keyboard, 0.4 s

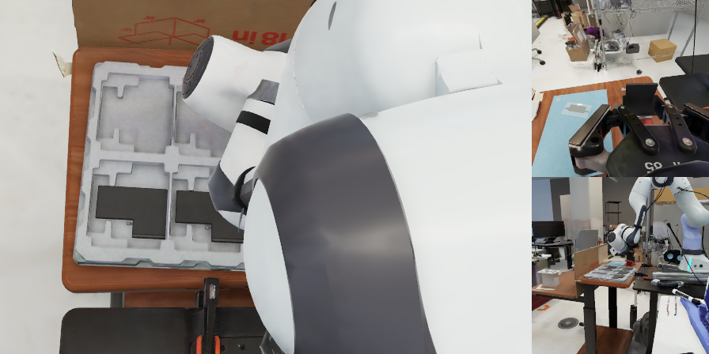R 326 756 336, 87 48 -11, -13 1 -99, 43. Camera 851, 15 91 40, 99 -16 0

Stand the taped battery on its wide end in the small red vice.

> f1 x40
